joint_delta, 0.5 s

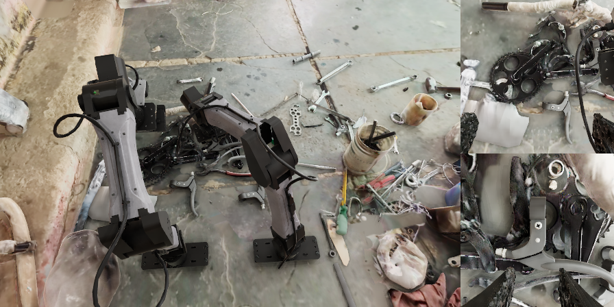R joints 34 115 93 -54 15 17, 383 42 100, 33 -8 -94, 24 -96 17, 39. L joints 12 77 98 -83 5 10, 279 221 313, 47 2 -88, 2 -100 -1, 94. Camera -179 18 880, 53 -4 -85, -6 -100 1

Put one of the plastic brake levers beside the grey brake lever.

R500504503521507503502
